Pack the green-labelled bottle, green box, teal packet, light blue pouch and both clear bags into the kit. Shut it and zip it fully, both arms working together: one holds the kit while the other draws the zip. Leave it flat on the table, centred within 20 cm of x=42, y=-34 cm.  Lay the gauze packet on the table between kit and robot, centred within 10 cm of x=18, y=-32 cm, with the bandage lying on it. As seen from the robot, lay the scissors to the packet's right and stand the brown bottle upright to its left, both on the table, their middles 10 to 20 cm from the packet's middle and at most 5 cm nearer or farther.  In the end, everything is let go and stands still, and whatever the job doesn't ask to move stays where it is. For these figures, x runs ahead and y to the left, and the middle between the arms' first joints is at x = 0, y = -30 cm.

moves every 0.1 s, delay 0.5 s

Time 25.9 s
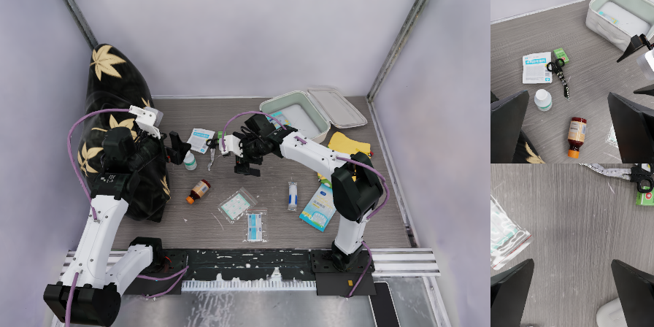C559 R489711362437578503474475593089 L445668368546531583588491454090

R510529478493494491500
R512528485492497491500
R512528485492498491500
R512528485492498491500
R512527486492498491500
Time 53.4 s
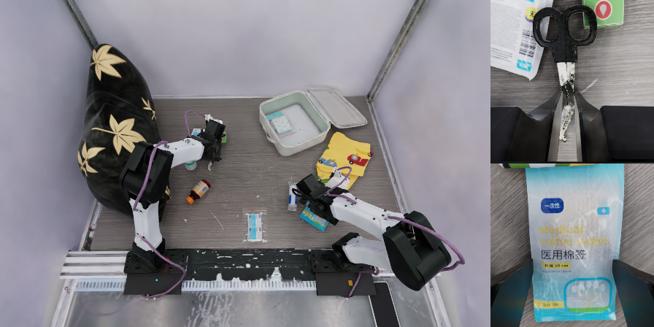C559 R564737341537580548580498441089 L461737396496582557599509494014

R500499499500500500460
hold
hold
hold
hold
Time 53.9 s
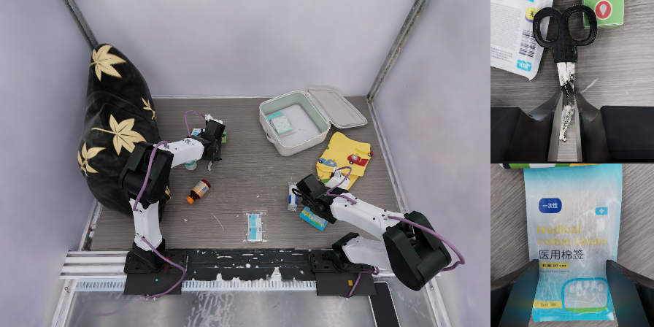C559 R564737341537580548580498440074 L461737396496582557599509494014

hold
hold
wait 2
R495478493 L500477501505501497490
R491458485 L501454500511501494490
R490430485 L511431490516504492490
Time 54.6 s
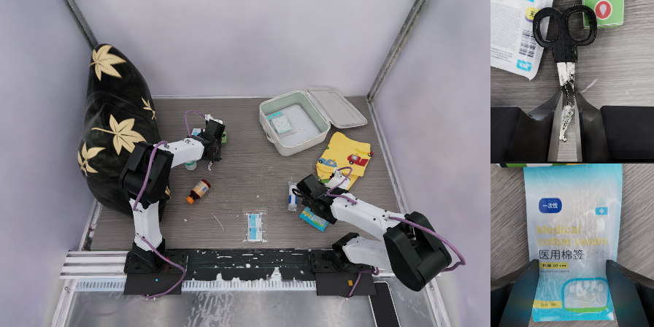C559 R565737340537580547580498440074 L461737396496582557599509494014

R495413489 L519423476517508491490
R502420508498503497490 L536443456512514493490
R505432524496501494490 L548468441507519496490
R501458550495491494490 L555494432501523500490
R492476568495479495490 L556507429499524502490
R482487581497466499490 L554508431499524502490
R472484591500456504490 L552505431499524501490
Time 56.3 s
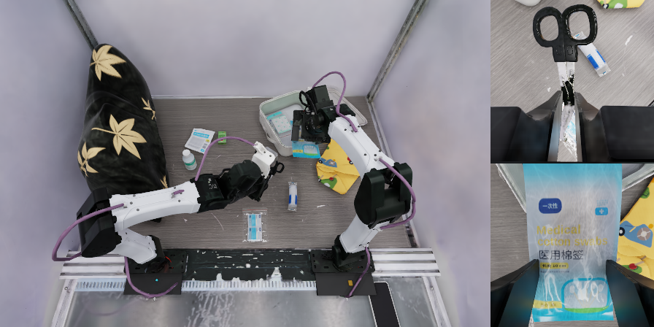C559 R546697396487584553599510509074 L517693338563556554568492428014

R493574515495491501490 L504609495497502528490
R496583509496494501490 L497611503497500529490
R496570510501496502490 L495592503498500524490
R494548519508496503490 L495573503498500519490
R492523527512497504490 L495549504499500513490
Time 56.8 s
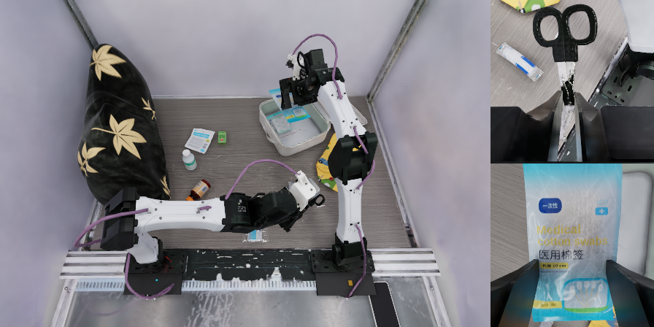C559 R537698426464578551589514543074 L538699316570561537550495413014

R492512526512497504490 L497535504499500509490
R493505521509497504490 L496527504500500508490
R494504516507497503490 L495525504500500508490
R494503512505497503490 L493523504500500507490
R495504511505497503490 L491522504500500507490
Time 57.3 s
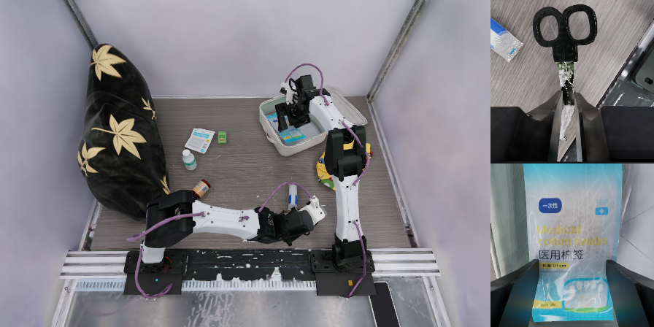C559 R537726423465584540589517543074 L537730316552579534550505413014

R495504510504497503490 L490521504500500507490
R495504509504497503490 L490521503500500507490
R496503507503497502490 L490521504500500507490
R497501505502497502490 L491520503500500507490
R499499503 L492515503500500505490
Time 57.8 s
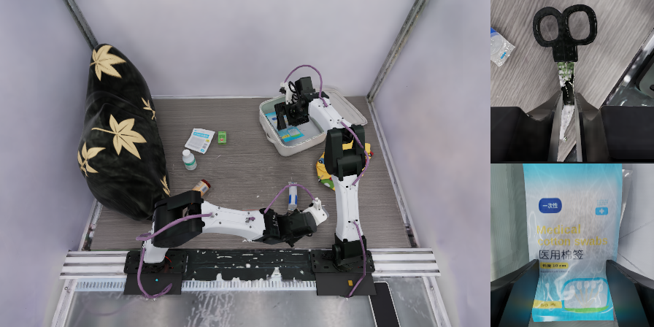C559 R537727426464582544589515544074 L539732316551579534549505413014

R500498502 L494507503500500503490
R501497502 L497501503
R502497502 L498499502
R502497502
R502497502
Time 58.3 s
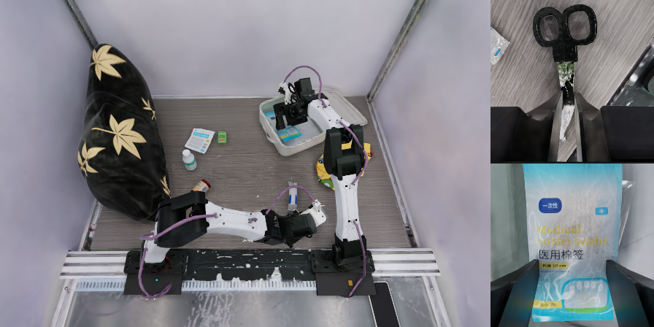C559 R535728428461580545587516547074 L537737316547582534549507413014

R501497501 L499500499
R501497501
R500498501
R501498501
hold
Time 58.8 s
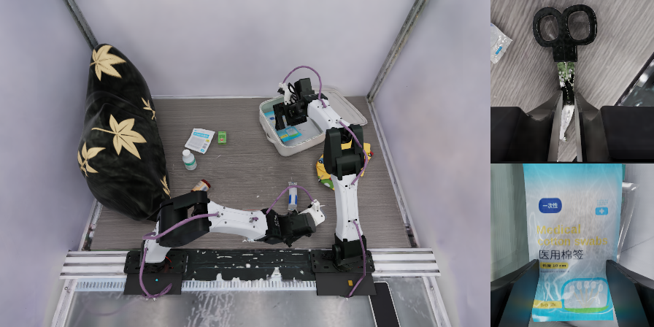C559 R535728428460580545586517548074 L537737317546582534549508413014

hold
hold
hold
hold
hold
hold
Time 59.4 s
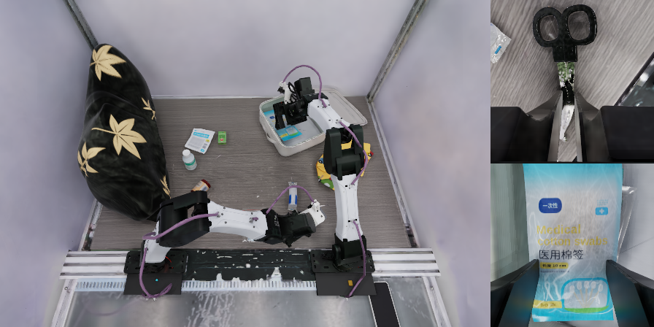C559 R535728429460579546586516548074 L536737317546582534549508413014

hold
hold
R500501499500501499514 L500498500500500500518
R500500499500501500513 L500498499500500500518
R500500500500501500512 L500498500500500500517
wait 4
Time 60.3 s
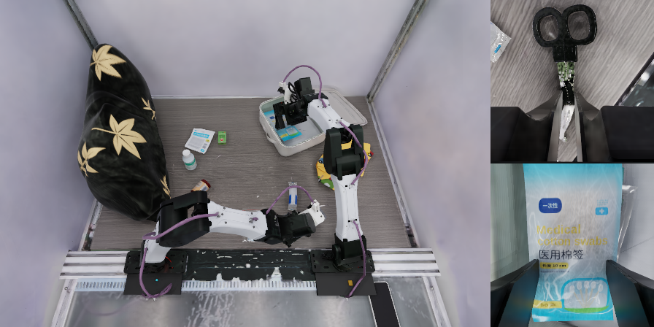C559 R535728428460579546586517548084 L536737317546582534549508413029

L498480502501499495500
L497461504501498491500
L477456526501494492500
L461458548501490495500
R500480500504500500500 L444477566500486502540
R500459500509500501500 L435497571498486508540
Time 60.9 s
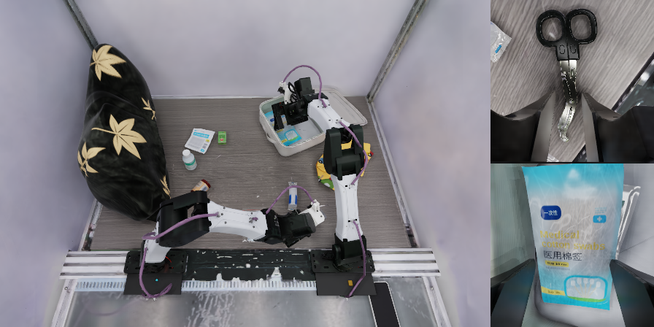C559 R535728428460579546587516547085 L536737317546582534549508413031

R499431496513500502500 L434509564496489512540
R497400495518499504500 L434513557494491513520
R489401473515502504500 L436510556493492511515
R481421446507506503500 L437506557493491509505
R474463421494514502500 L437504557492491508500
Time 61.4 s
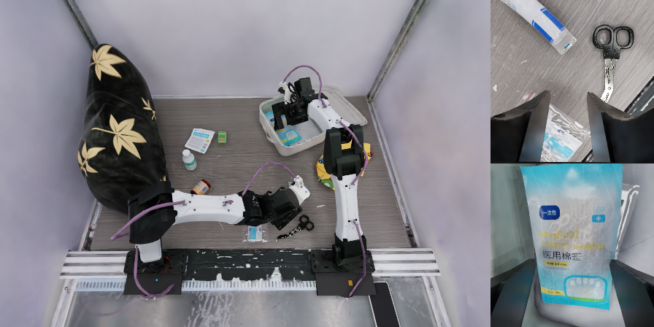C559 R535727427461580546587516547085 L520721338545579542563505423072

R467493414487522502500 L440501557492491507500
R469510415485529503500 L444498559493492504500
R476513419486534502500 L447499562493492503500
R480506423492536503500 L445506561492493503500
R480499427497536503500 L444510559491493503500
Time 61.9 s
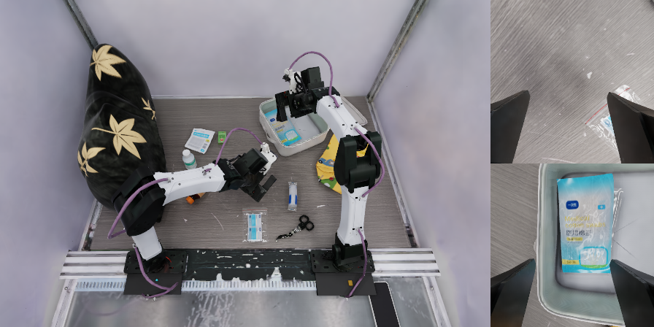C559 R532701415461573556589514544085 L495723360528586542575508434089

R480499425502533504500 L444509558492494501500
R479500426505531505500 L445507558494494500500
R481503426507528507500 L446506559496493499500
R481503429509525508500 L447507559498492498500
R482504430511519510500 L461509545499494498500
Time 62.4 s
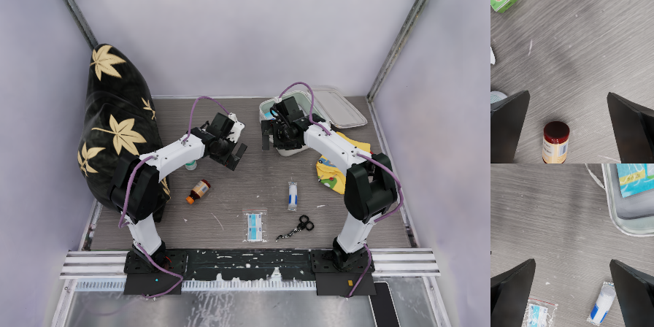C559 R520708380477583550597519512085 L471720386518589542586506449089

R482504431512514510500 L474510531499496499500
R484511432509504505500 L491510514
R483514435508496501500 L502509507498502499500
R492520460505497495500 L505509504498503499500
R501526481504499490500 L506509503498503499500
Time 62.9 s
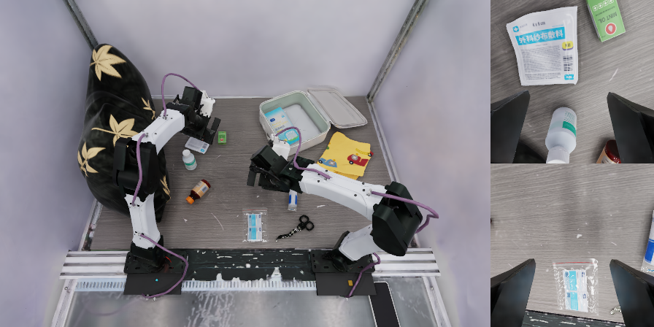C559 R508710346483580558596526492085 L447719410513589544593505463089

R508522501503503490500 L506509503498503499500
R510514506504503492500 L506509504
R509504506504503495500 L505509503
R507501506504502496500 L503507502
R507501506504502496500 L501503500
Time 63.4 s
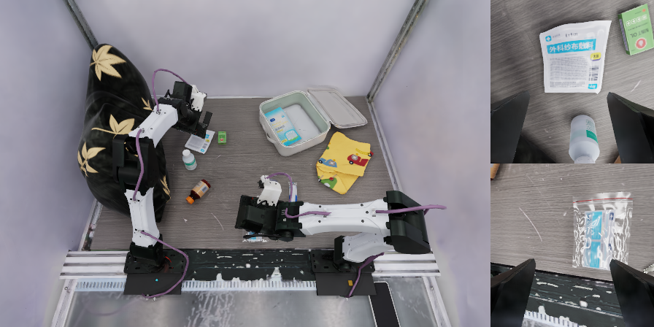C559 R499716320475576560595530501085 L444719412512589544593504464089

R507501506504501496500
R507502505503501496500 L501497501
R506502503502501497500 L500498501
R505503501501500497500 L500498501
R504502500
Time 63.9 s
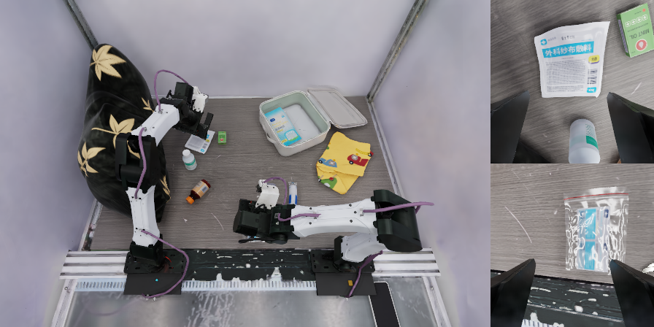C559 R500719321479577561596527499085 L445722413514590541593503462089

R503502500
R502501499
hold
hold
hold
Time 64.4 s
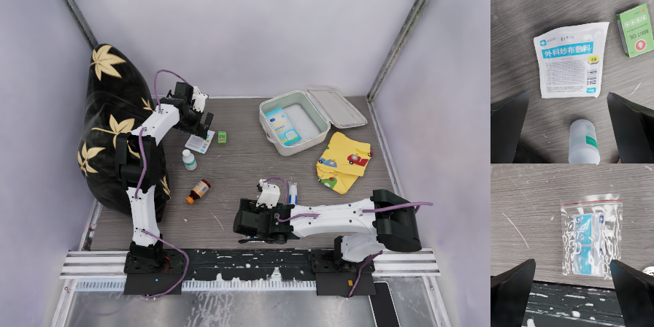C559 R501719322482575563597525499085 L445722413514590542593503462089

hold
R502516503499501493500 L502515505497499500500
R505533506498503487500 L503531509495498501500
R506545506497503482500 L503544509492498501500
R503544505497502482500 L502554503489498502500
R497528503498501489500 L501544499491498501500
R490514503499501495500 L501529500494498501500
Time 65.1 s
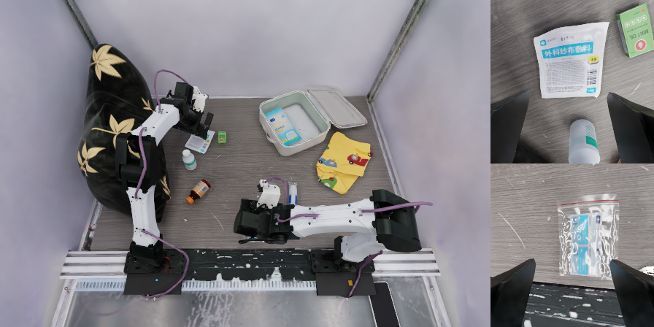C559 R502720322483576563597523499085 L445722413514590542593503462089

R487504503500501499500 L501514500497498500500
R490503502 L502507502
R493503501 L501506500
R496503500 L501506499
R496503500 L501506499
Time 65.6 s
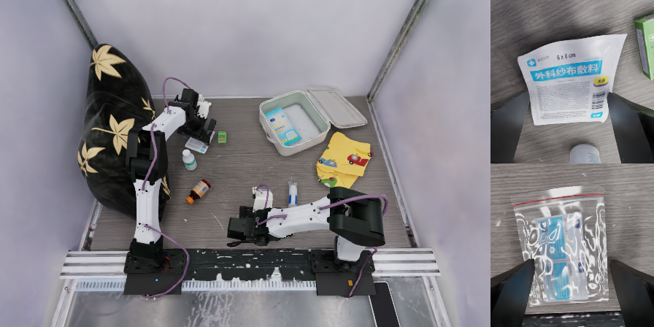C559 R506737323503580560600498496085 L445738415512594532593501462089

R496503500 L501506499
R496503500 L501506499
R496503500 L501506499
R496503500 L501505499
R498503499 L500505499
R499503498 L500505498
R499503498 L500504498
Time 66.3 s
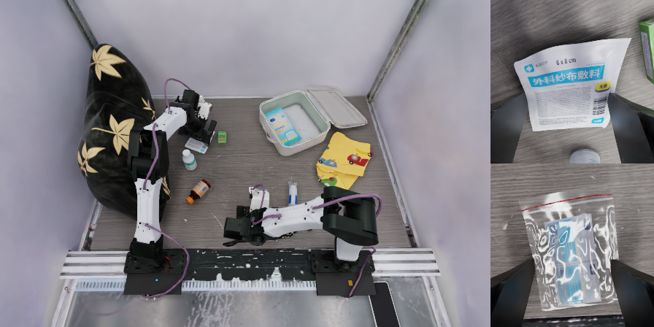C559 R505737323504579561600498496085 L445738416512594532593501462089

R499500498 L500501498
R499497498 L500497498
R499499498 L500498498
R499500498 L500499498
R499500498498500500460 L499499497499500501460
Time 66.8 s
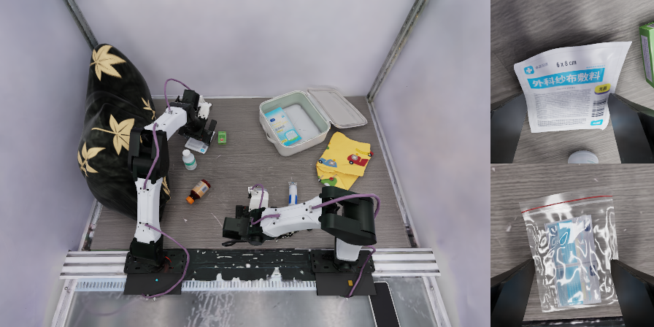C559 R504737324504579562600498496085 L446738416512594532593500464089

R499500498498500500460 L499499498499500501460
R499500497498500500460 L499500497499500501460
R499500497498500500460 L499500497499500501460
R500500497497500500460 L499500497499500501460
R500500497498500500460 L500500497499500501460
R500500497 L500500497
R500500497 L500499497
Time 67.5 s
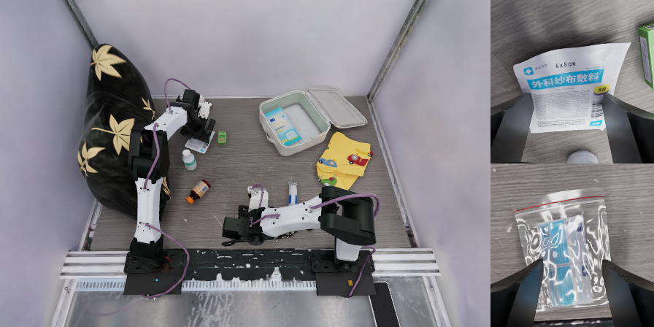C559 R504737324504579562600498496066 L446738416512594532593500464075

R500500497 L500500497
R500500497 L500500497
R500500498 L500500497
L500500497
L500500497
L499500497
L499500497
L500500497
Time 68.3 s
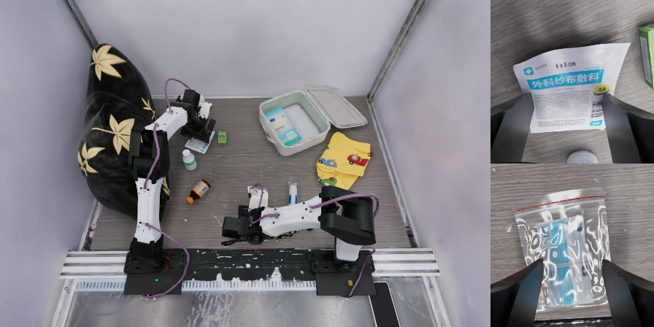C559 R504737324504579561600498496066 L446738416512594532593501464074

L500500497
L499500498
L499500497
L500500498
R499474500501500510490 L500476498504501499490
R499448500503500521490 L500453499509501498490
R503424512506504530490 L500423500515501497490
R506409527510509535490 L500394509524500495490
R517430556508513524490 L503377514531500493490
R529458576504515509490 L505375510533499493490
R532478587500504497490 L518409481523497492490
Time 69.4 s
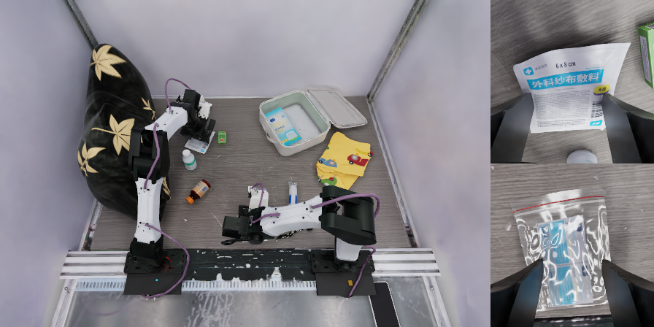C559 R504734323500581559600503496066 L446738414511595530593500464074

R526478587498492493490 L532442458513494491490
R519472586501478494490 L543479439503489489490
R515468587504469495490 L548496436499484487490
R514468588509461495490 L545503436498480486490
R514468590513456495490 L543502440499477486490
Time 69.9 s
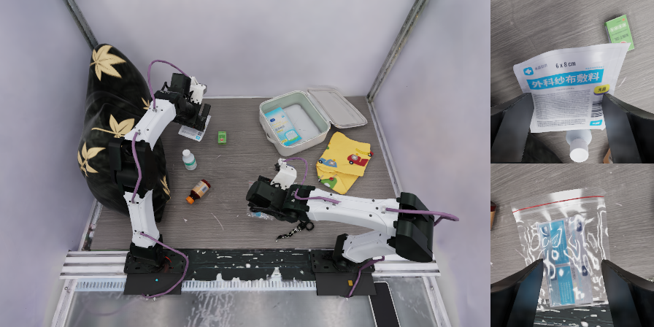C559 R514710343491577563592530476066 L447702411516584552593504464074

R514466592520451495490 L543499442502477485490
R515464594525449495490 L545498443503478484490
R516462595530454495490 L546500443503480484490
R517460597533460495490 L548501445504481483490
R515482588525472496490 L550503445504483483490
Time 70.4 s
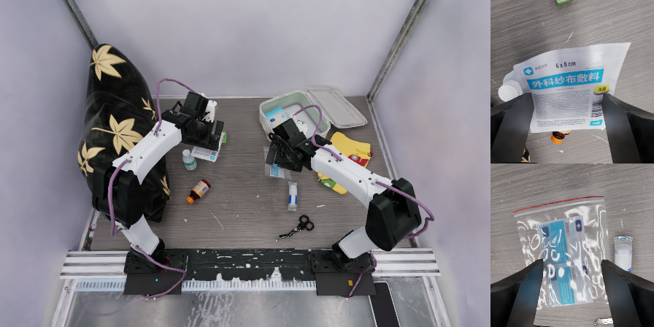C559 R527704375484582554597522494066 L465704378517588544596494474074

R513503580517483497490 L551504444504484483490
R504539552505490497490 L552509445503489486490
R498564529496493497490 L553513447502493489490
R494563514494495497490 L545533459500497499490
R493552512496495498490 L538553470498499508490
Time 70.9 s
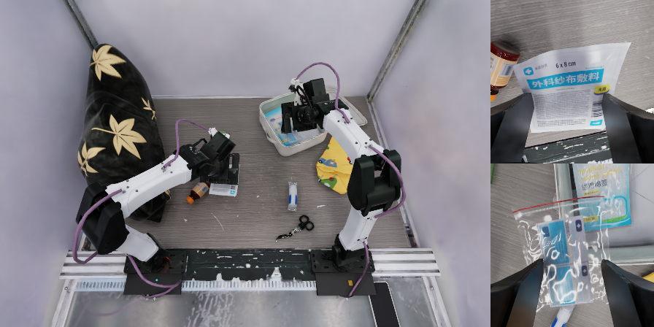C559 R538698408463573557591515539066 L481710346519590540598485487074

R492530513501496499490 L526559490498498512490
R492512515505496499490 L519549505500496510490
R492496517508497500490 L521524514503496502490
R492492517509497500490 L525509517505496497490
R492492517509497500490 L524502516505497495490
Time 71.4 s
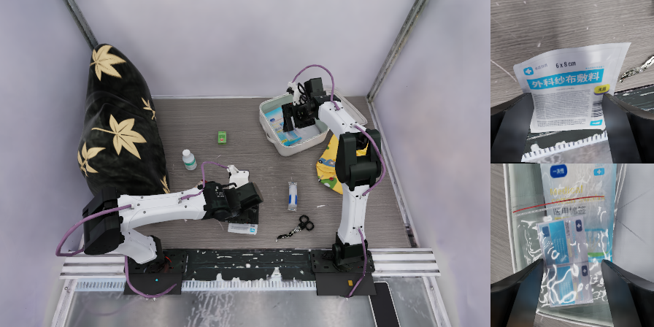C559 R540723416462581544588518543066 L496722319517592535598488485074

R492492516509497500490 L521501515505497495490
R492492516509497500490 L517500513504497495490
R492492516509497500490 L516500513504498495490
R493492515508498500490 L515500512504498495490
R495493513507499500490 L515499512504498495490
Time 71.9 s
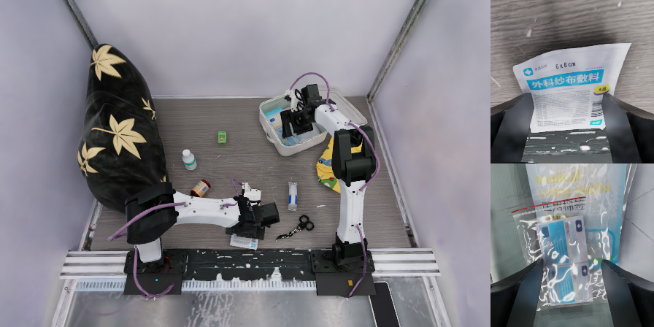C559 R540728416462583541588519543066 L496737316499595531599505486074

R499493509505500500490 L514499512504498495490
R501496505 L514499512504498495490
R502497502 L513499511504498495490
R502498500 L510499510503498496490
R503499499 L506499508502498497490
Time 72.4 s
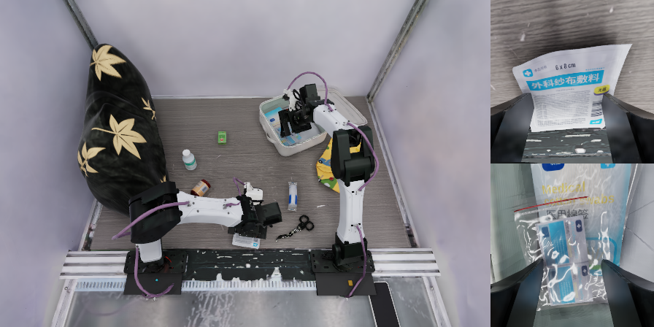C559 R538727419460581544587517547066 L496738317499595531599505486074

R502499499 L503499505
R502499499 L500499503
R502499499
R502499499 L499499500
R502499499 L498499500
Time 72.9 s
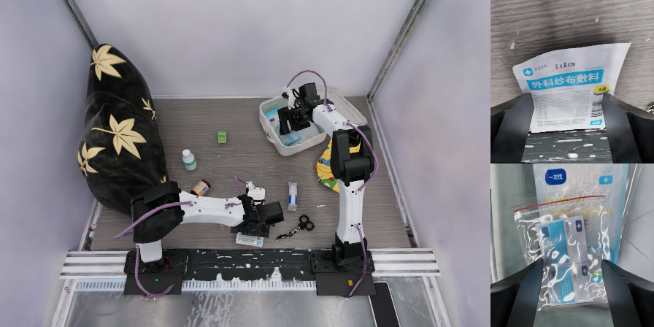C559 R538726420460579546587516547066 L500738319503594534599501488074

R501499499 L499499499
R501499499 L498499499
R501499499 L499499499
R501499499 L499499499
L499499499
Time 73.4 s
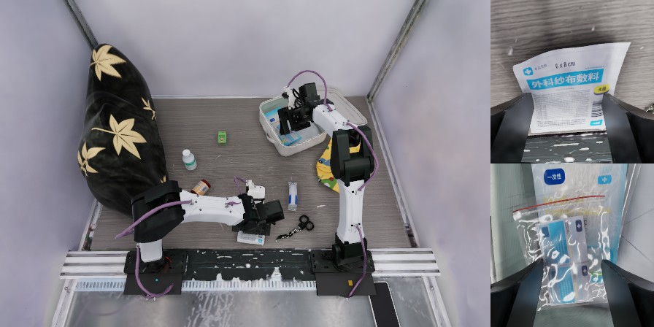C559 R538726420461579546587516547066 L500738320503594534599501489074

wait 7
R500498500500500500514 L500499499500500499516
R500498500500500500514 L500499499500500499516
R500498500500500500513 L500499499500500499515
R500498501 L500499500
R500498501
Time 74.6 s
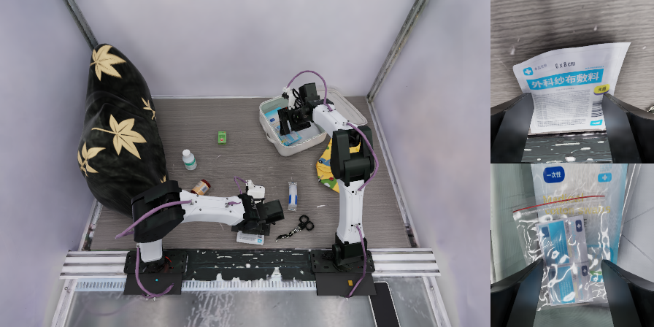C559 R538726420461580546587516547066 L500738320502594534599501489074

R500498501
hold
R500475501506500501500 L499480501502501492500
R499451501512500502500 L497461503503502484500
R499424490515501503480 L476454519506510475500
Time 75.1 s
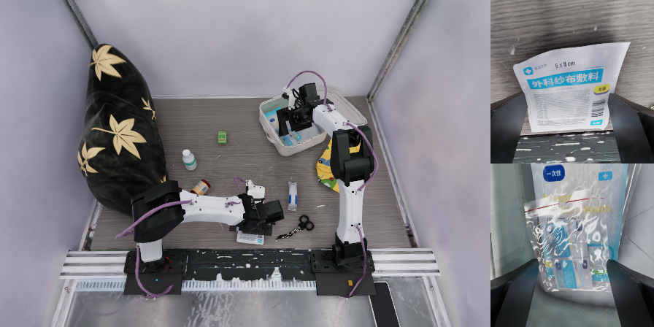C559 R538726420461580545587516547078 L500738320503594534599501489089

R500408479515503504480 L457458536509518469500
R501445447504513503485 L447476544518526472487
R500492419490523502500 L454487543526532475487
R498538400479531501500 L470490536537536482490
R497552403478536501500 L477488535544536486500
R500548409483538501500 L478484537550532493500
R505540413489539501500 L478480539554529498500
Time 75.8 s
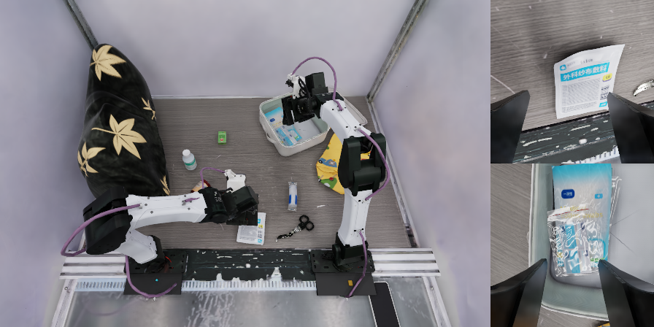C559 R539697417459568561588510547058 L484724329529586541596474486086

R505532416496534501500 L474477541554523506500
R505531418501528502500 L468476543553517512500
R505528438502518501500 L474476537541511512500
R505524458502511501500 L480478530529507510500
R506517484501508499500 L495480518519508506500
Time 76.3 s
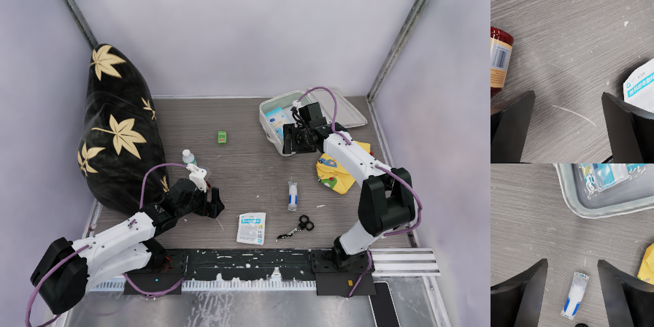C559 R537709376479582554598517512058 L465725343553558562584475451076

R505517493499506498500 L503485510512508503500
R505515498499505497500 L508489504509507501500
R504514498499503497500 L509491502507507501500
R504514498499502497500 L508492502506506500500
R504514498499502497500 L507494501505506500500
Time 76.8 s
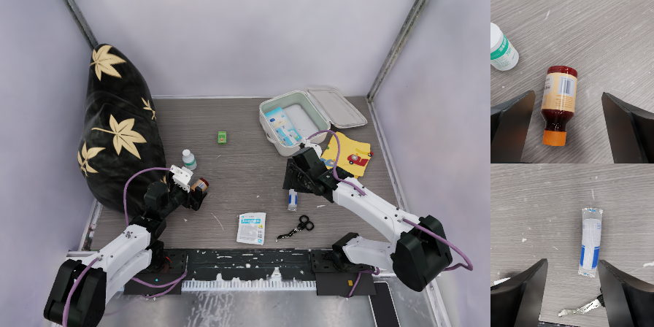C559 R537714351486580559598521495058 L451722356550537578583506444076

R503512498499502497500 L507495501504505500500
R501508500 L504497500503503500500
R500505501 L502498500
R501503501
L500502499
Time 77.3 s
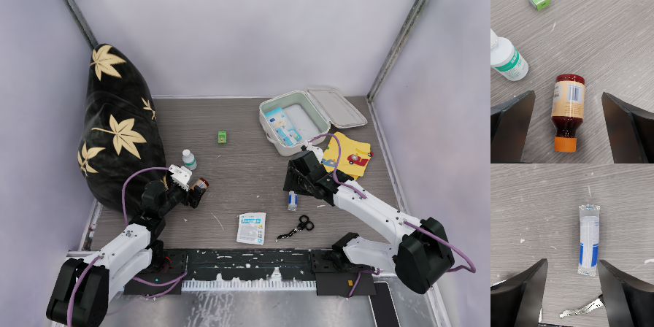C559 R537716351488580559598521492058 L452719358553533578580510441076

L500503498
L499503498
L500503499
L499502500
L499502500
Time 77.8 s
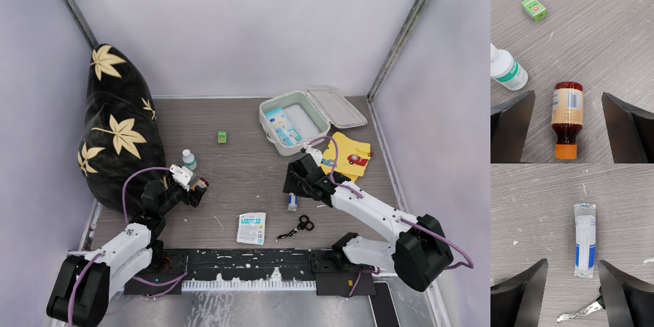C559 R538718351490580559598519491058 L453718358555530578579512439076

hold
R502517503492500495500 L495517502492499503500
R504534506485501490500 L492532504485498506500
R504544507481501487500 L493541504481498507500
R501541508482501488500 L495536506482498507500
R497524507489500493500 L498517510490499504500
R494509509495499497500 L499505513495499503500
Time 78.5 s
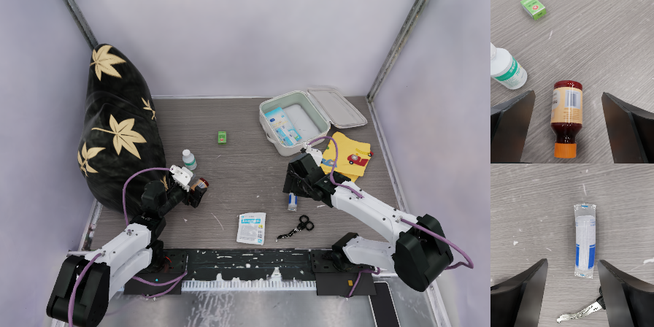C559 R538718351491581559598518491058 L453719358555531577579512439076

R495502508 L499499512
R496500507499499500500 L499498511499499501500
R496497507 L498496509
R496496506 L499494510
R496496505 L498494509
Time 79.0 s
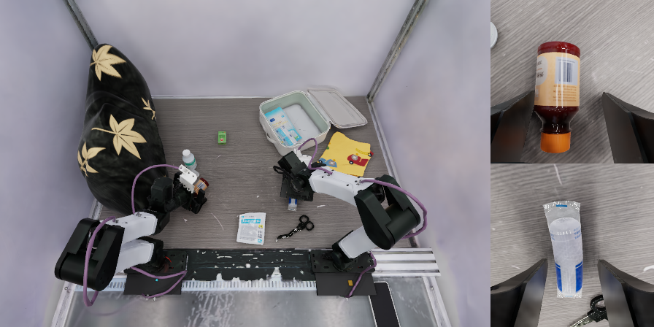C559 R540737351507593536599498486058 L451736355551555566579502438076

R497496504 L498494509
R497496504500499500460 L498494509502499501460
R497496504500499500460 L498493509502499501460
R497496504500499500460 L499494508502499500460
R499496502500499500473 L499496505501500500460
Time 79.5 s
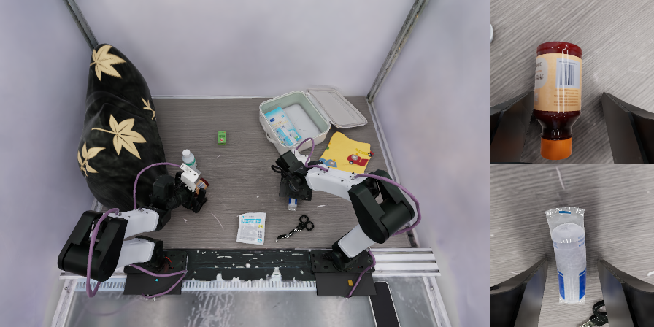C559 R540738351507593536599498486058 L451737356550557565579501438076

R500498500499500500473 L500496505502500500460
R501499498499500500473 L501496504502500500460
R501500498 L502496503
L502496502
L502497502
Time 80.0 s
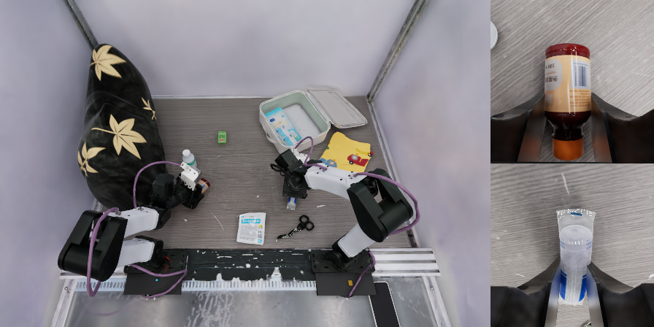C559 R539737353507593537599498487027 L451736357549557566579502439044

L502497502
L501497501
L501497502
L501497502
L501497501
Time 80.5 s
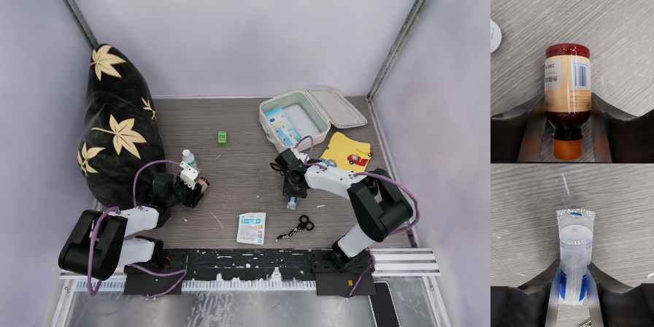C559 R539737352507593536599498487027 L450736358549557566579502439044

L501497502
L501498501
L501498501
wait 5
R496478497508499506490 L500479496507499496490
R492456495516499512490 L501456493515499492490
R468452476514498514490 L506454471500496488490
R445462457507498513490 L511473446478494485490
R429487440496498506490 L511509433451493491490
R430500437490503500490 L506530435435492498490
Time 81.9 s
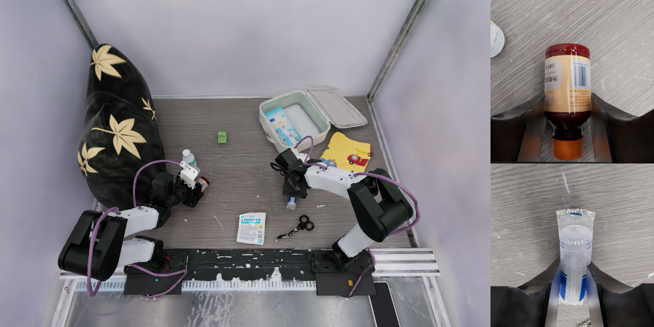C559 R539735352505592539599500487027 L451731359550552570579505439044

R435505444492506497490 L499541440429489507490
R438507448494507495490 L496540441429488512490
R458520463496506490490 L495533441433489517490
R477530478497505487490 L494524443438489519490
R497531494499505486490 L492518445441490523490
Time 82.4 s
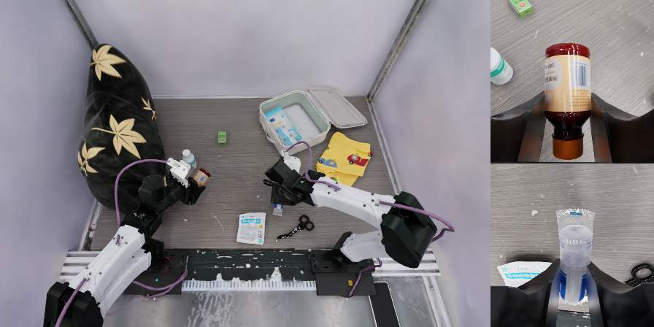C559 R517722337487589544599515499027 L458711350558546568579489440044

R506526501501505488490 L490513444443490526490
R506515504502504492490 L490510440445493530490
R503508504503503494490 L489508436446495534490
R502504504503502496490 L487512432452500534490
R502503504503501496490 L485516432457504533490
